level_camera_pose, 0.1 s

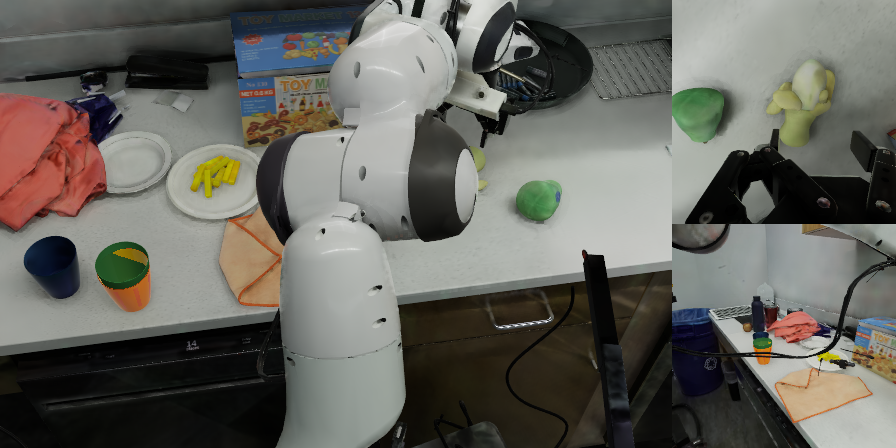R 211 907 965, 0 100 3, -87 -2 49, 74. Camera 1015, 0 76 65, 100 0 0
R553727491500600503413498549074

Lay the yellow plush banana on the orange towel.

R554728493500600500415500553075
